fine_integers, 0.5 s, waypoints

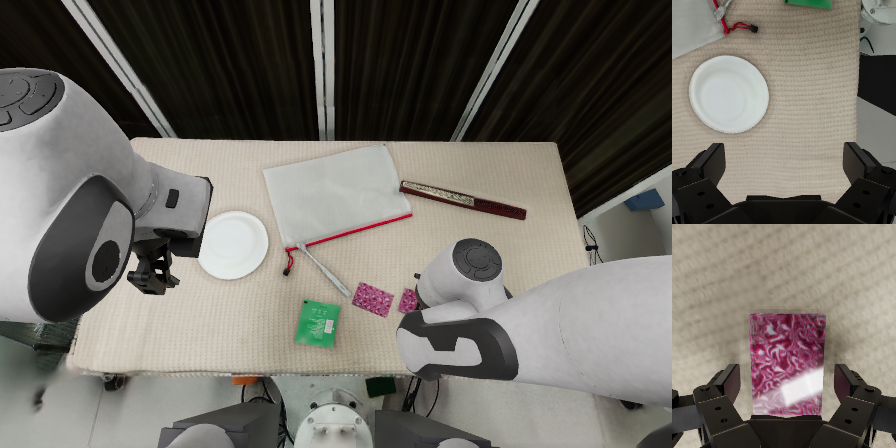R 332 -181 22, 0 0 -100, -95 32 0, 70. L 328 253 312, 1 2 -100, -100 1 -1, 85. Camera 164 26 835, 39 -1 -92, 5 -100 3
33211,-18050,2156,-18346,25494,41,7016,32821,25297,31216,-22004,22147,120,8495

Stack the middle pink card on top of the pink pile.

33653,-12779,4854,-18363,25511,44,6992,32821,25296,31216,-22004,22147,120,8496
